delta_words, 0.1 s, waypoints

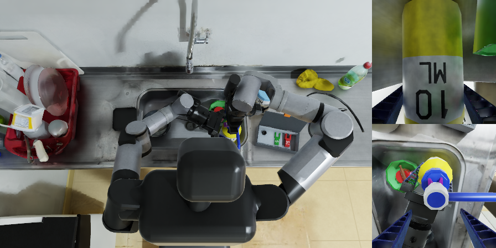R 175 968 350, 0 100 0, 8 0 -100, 85. L 215 1105 350, 84 45 -29, 33 0 94, 88. Camera 1218, 0 94 33, 100 0 0

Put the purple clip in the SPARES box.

R down 12 near 2 cw 1 open 1 L right 0 tipaway 0 close 39
